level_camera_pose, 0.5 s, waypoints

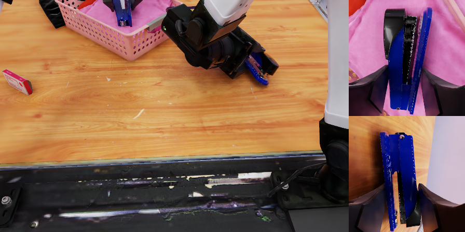R 186 403 564, 63 40 67, 44 -89 12, 47. L -137 359 733, -21 72 66, 96 3 28, 45. Camera 437, 0 74 68, 100 0 0
R546601391563540567544411512047 L466590433479572566596503528045

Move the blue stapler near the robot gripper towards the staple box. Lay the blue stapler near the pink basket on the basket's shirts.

R546601391563540567544411512036 L465589435478570568596502530035
